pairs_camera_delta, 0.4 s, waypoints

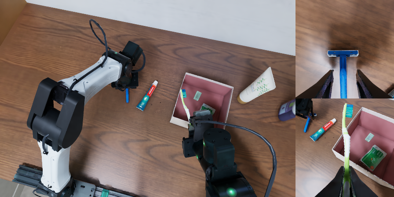R 139 92 603, -14 -44 89, 98 -17 7, 8. L -87 -60 806, 0 18 98, 100 -5 1, 36. Camera 760, 0 -34 -94

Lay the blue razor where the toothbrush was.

R: position x=+0 y=+1 z=-1 rotation rx=-0.2 ry=-0.1 rz=-0.2 grip=-6 | L: position x=-2 y=+3 z=+3 rotation rx=-0.1 ry=-0.1 rz=-0.1 grip=-14
